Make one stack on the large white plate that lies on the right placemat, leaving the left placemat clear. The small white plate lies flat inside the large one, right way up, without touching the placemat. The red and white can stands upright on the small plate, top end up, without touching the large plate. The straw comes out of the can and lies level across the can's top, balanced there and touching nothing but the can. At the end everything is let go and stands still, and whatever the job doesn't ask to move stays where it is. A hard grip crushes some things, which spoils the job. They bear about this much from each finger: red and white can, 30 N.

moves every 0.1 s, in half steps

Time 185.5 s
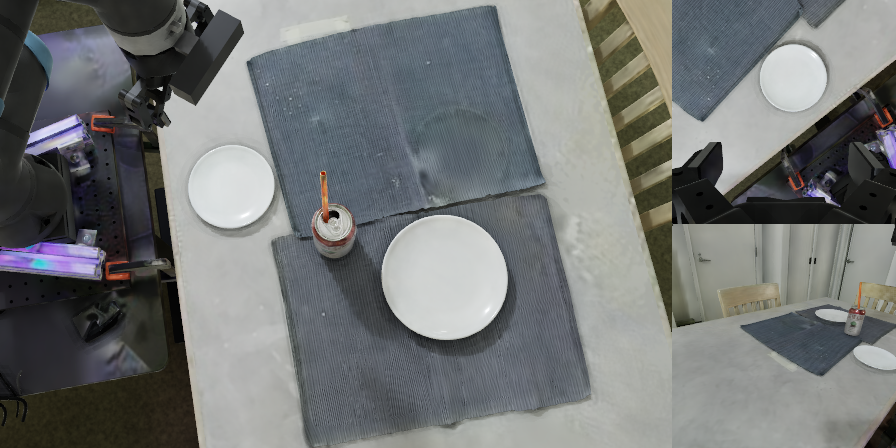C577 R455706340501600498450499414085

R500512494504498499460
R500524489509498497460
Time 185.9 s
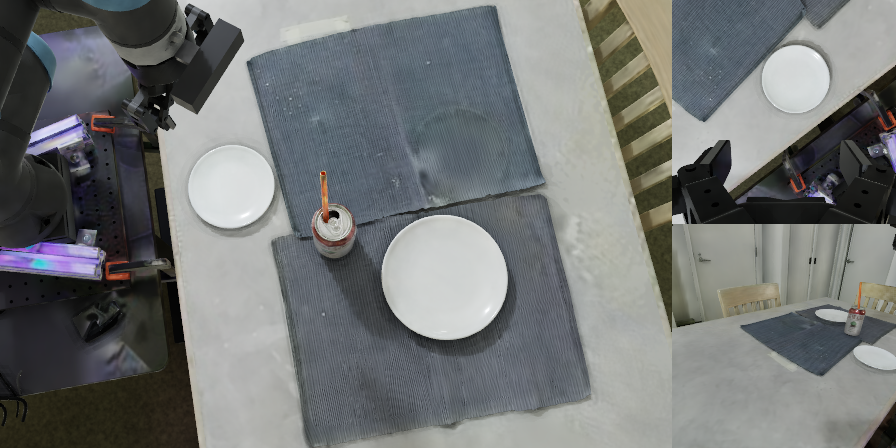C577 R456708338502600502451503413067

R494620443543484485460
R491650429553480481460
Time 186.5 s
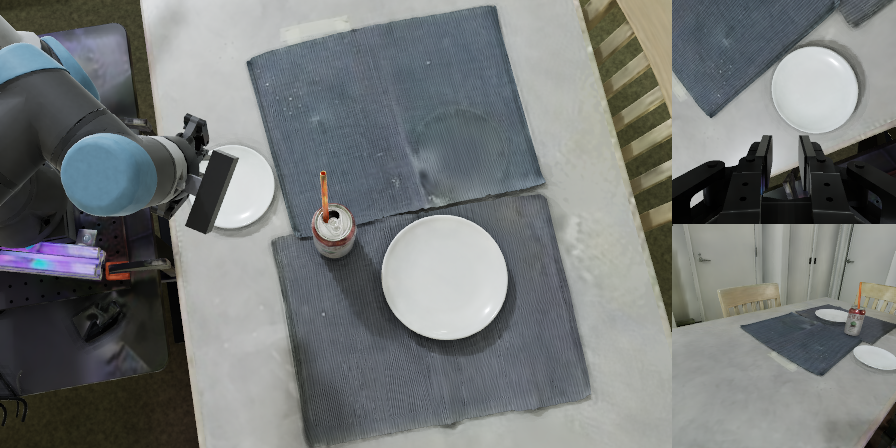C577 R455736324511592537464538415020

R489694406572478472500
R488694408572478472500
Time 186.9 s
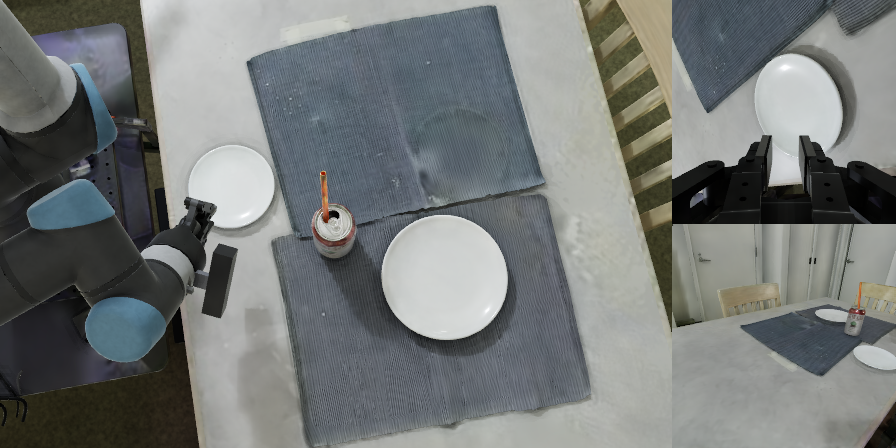C577 R454759312515576563478564427020

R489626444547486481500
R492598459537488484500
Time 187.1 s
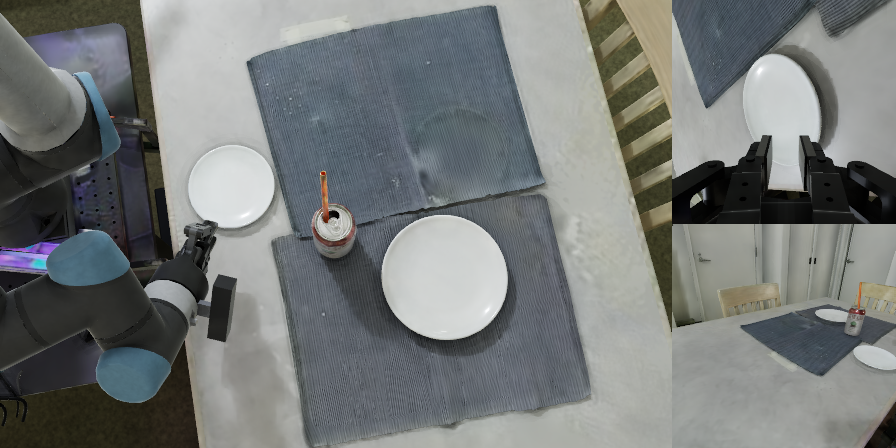C577 R453767308516568571483573434020

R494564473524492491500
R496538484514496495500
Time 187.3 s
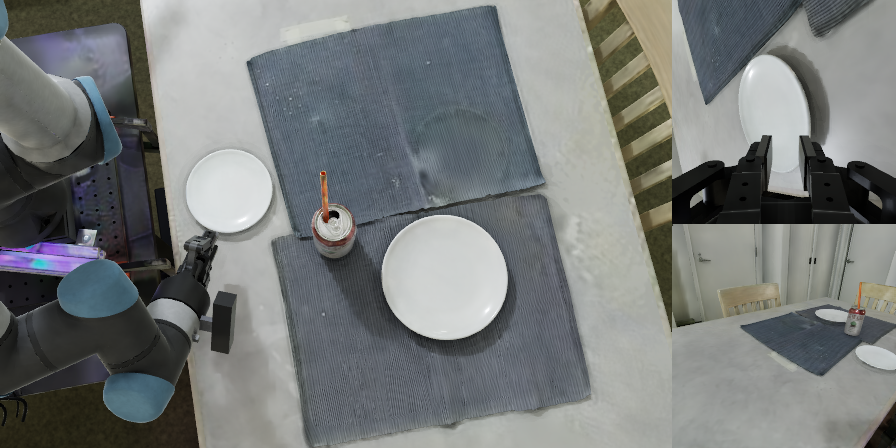C577 R453772307516564575486577438020

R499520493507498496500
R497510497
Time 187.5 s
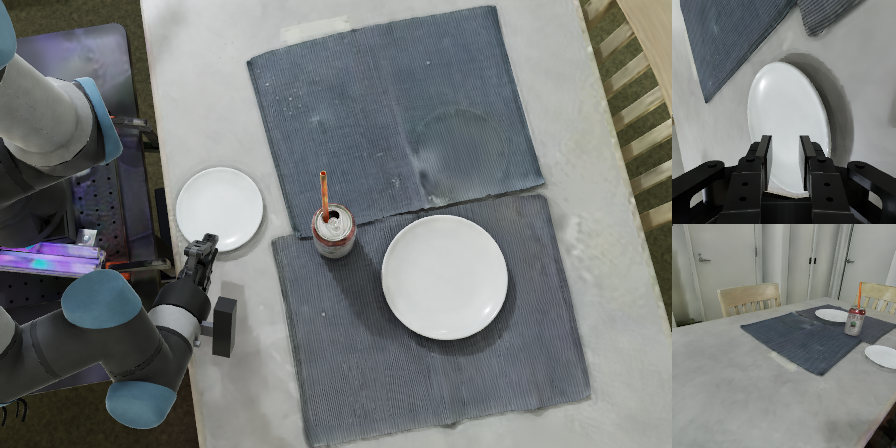C577 R453773306516562577487578439020

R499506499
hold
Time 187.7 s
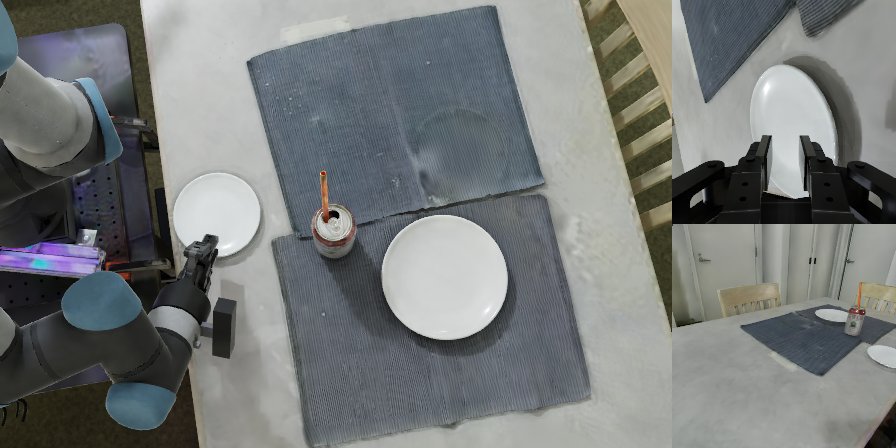C577 R453773306516562577487578439020

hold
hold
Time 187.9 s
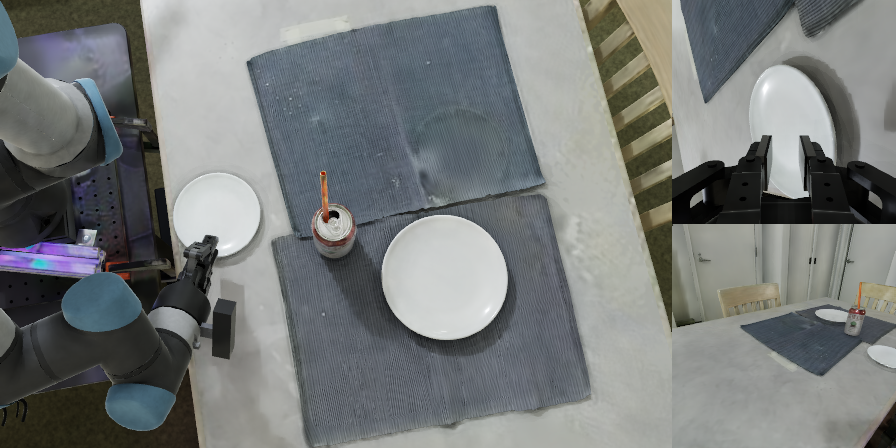C577 R453774306516562577488579439020

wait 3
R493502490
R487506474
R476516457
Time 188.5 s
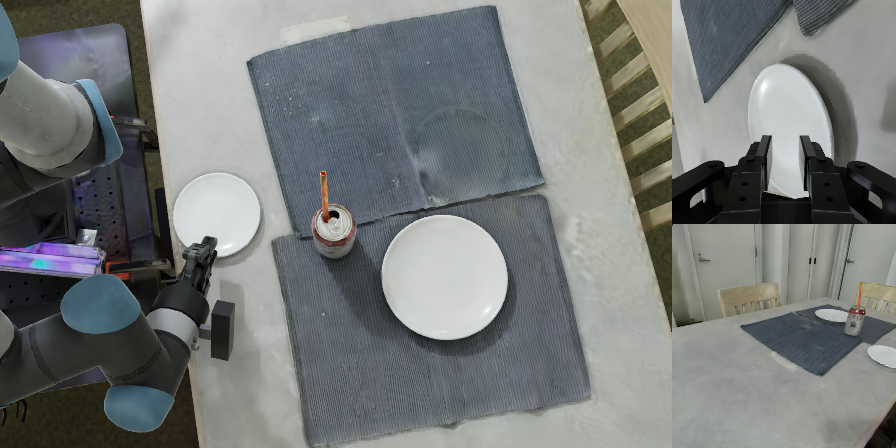C577 R452774305517562577488579440020

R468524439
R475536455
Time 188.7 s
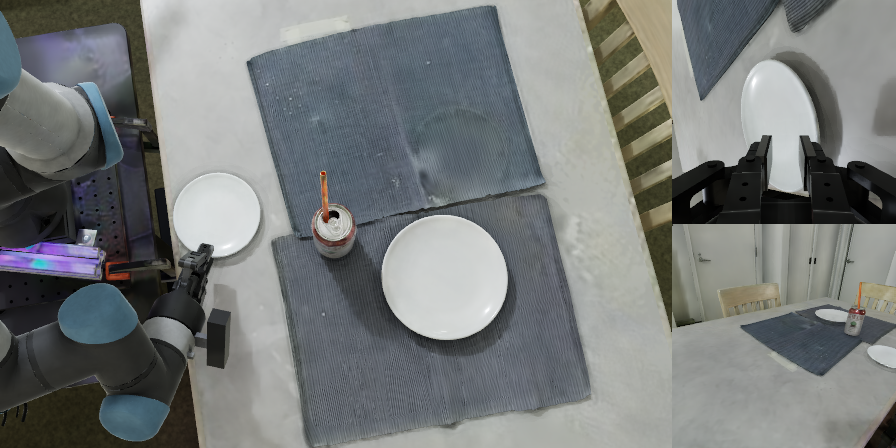C577 R450775302517562577487579440020

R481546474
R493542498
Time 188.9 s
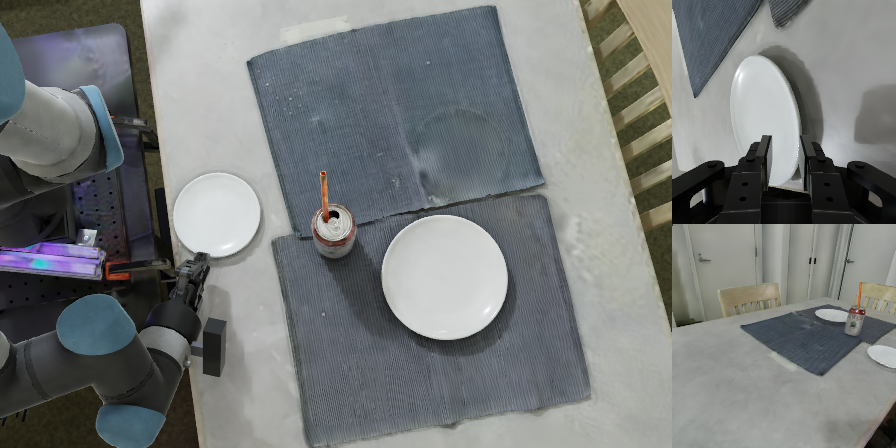C577 R449778300517562577487579440020

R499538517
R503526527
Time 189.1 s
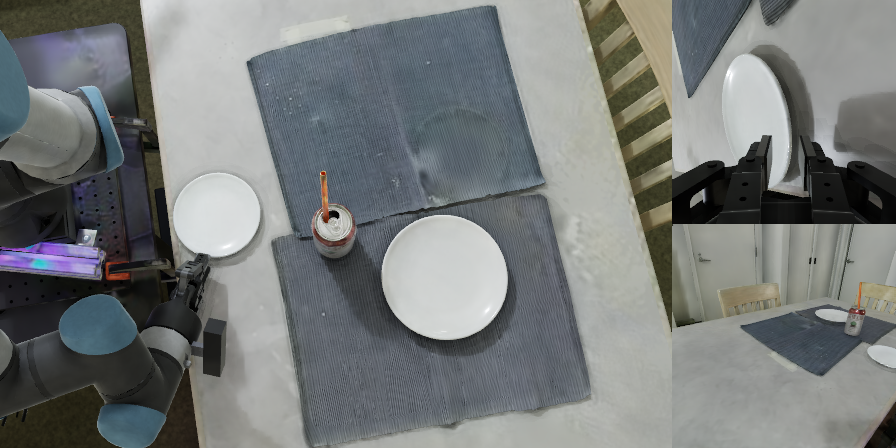C577 R449780300517562577488579440020

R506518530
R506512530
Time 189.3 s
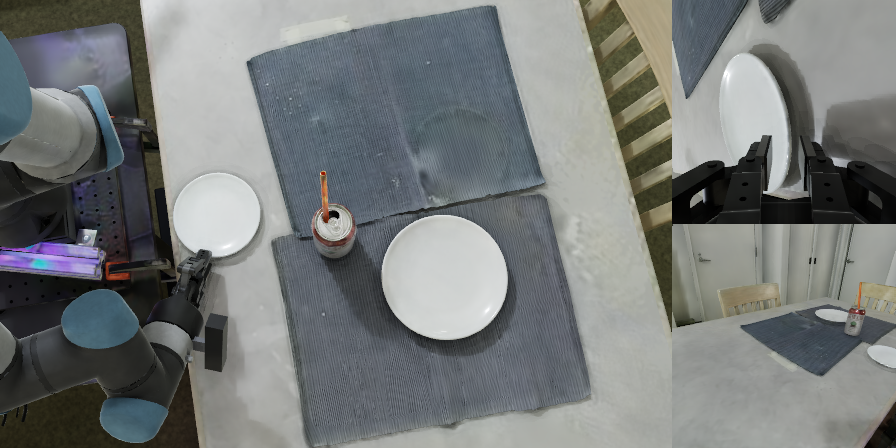C577 R449782302517562577488579440020

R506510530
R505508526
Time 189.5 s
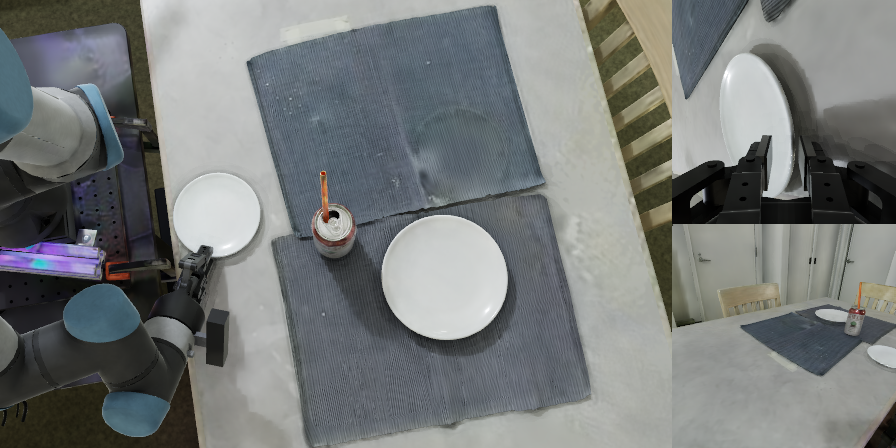C577 R449782304517562577488579440020

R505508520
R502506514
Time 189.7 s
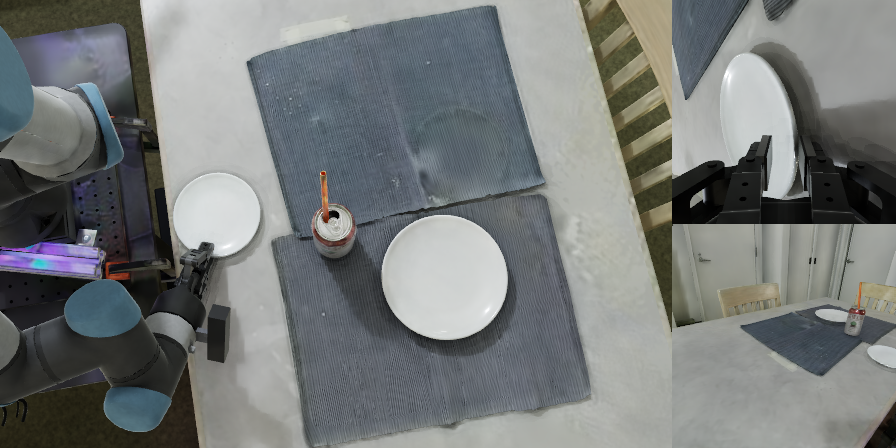C577 R450783305517562577488579440020

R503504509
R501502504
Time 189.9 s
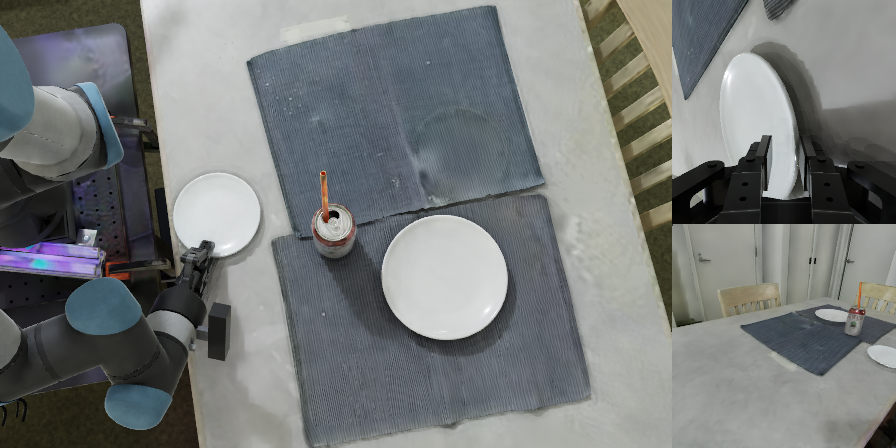C577 R450783305517562577488579440020

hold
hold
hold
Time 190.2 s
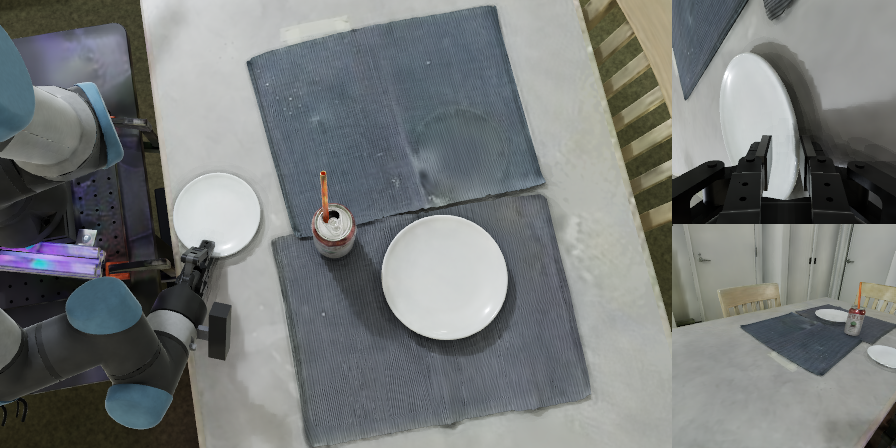C577 R450783306517562577488579440020

R501500501501500501480
R501500501501500501480
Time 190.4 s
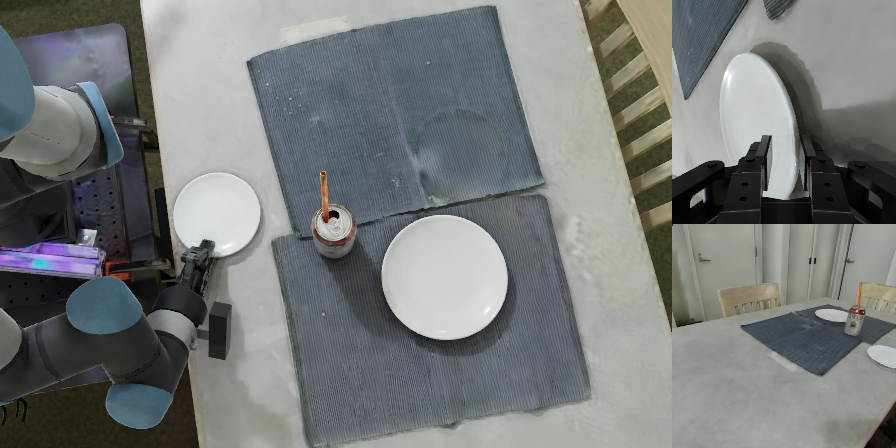C577 R450783306516562577487579440020

R500500500500500500480
hold
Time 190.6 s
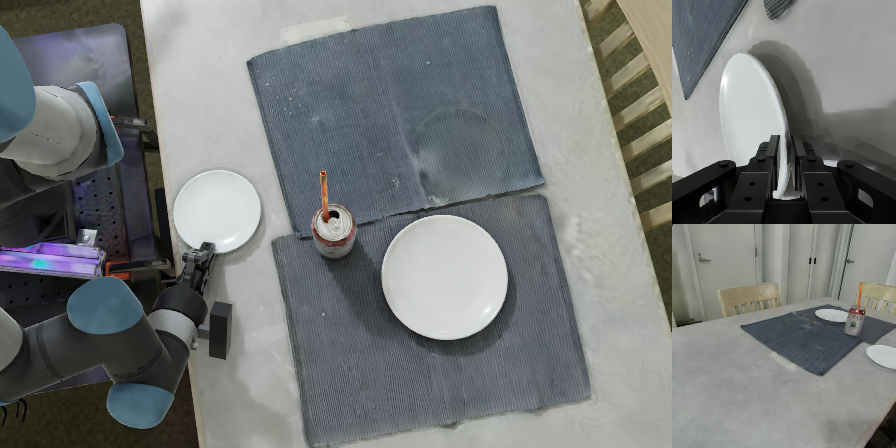C577 R450783306516561577487579440008

R499494499500500500491
R499488499500500500493
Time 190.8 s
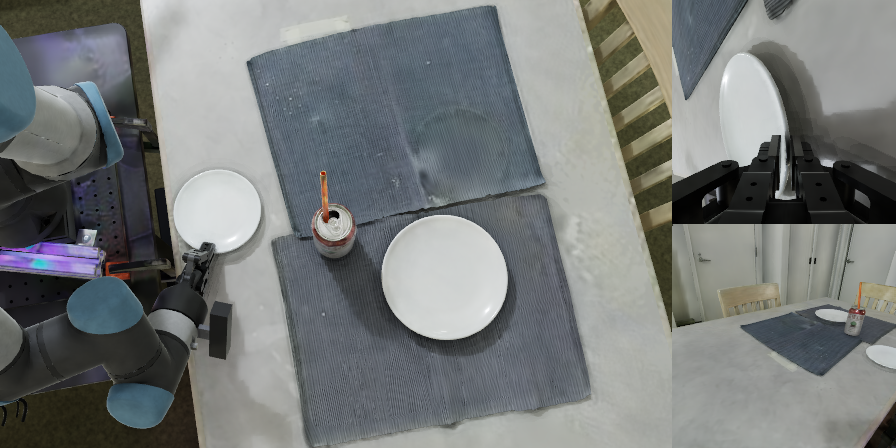C577 R450783306516561577487579440007

R500472497500500500493
R502458493500500500493
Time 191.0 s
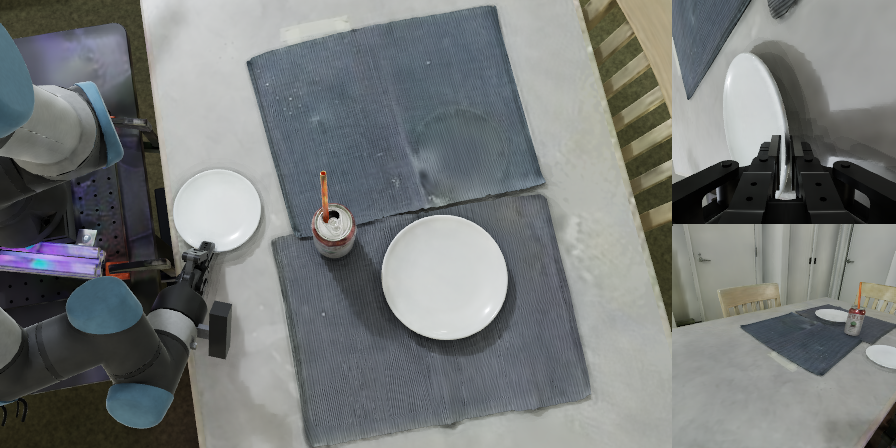C577 R450782306516561577487579440006

R502434482
R503414470
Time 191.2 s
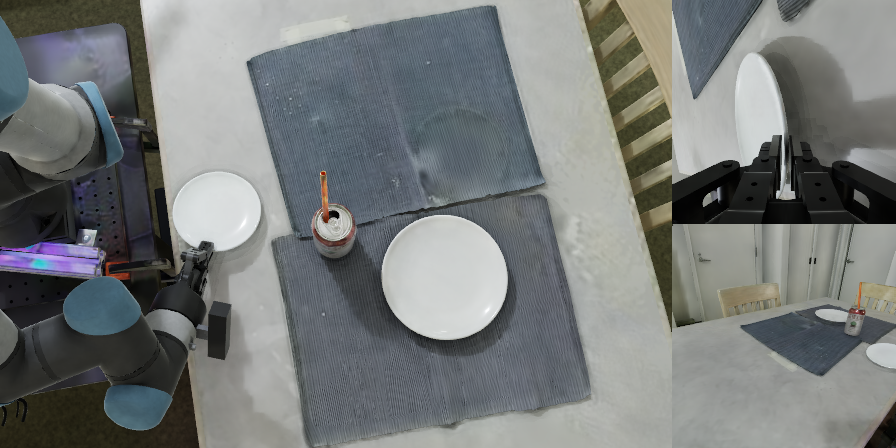C577 R450778305516561578487579440005

R509390454
R514372438
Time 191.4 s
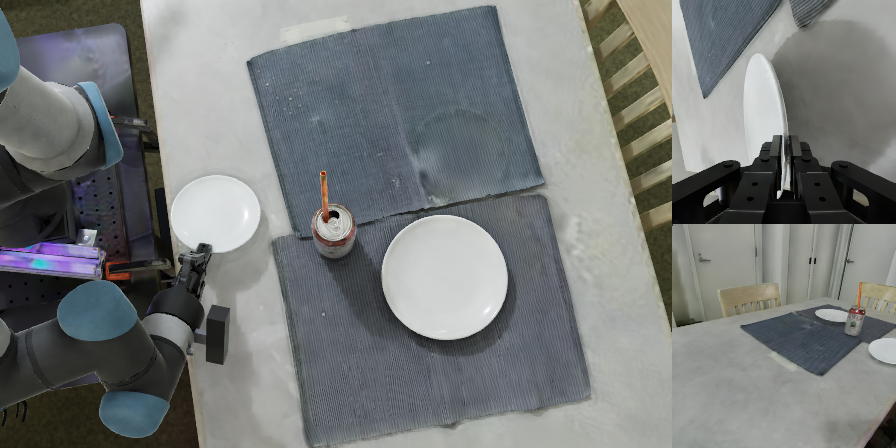C577 R450773303516561578487579440005

R528358419499502499495
R540350405
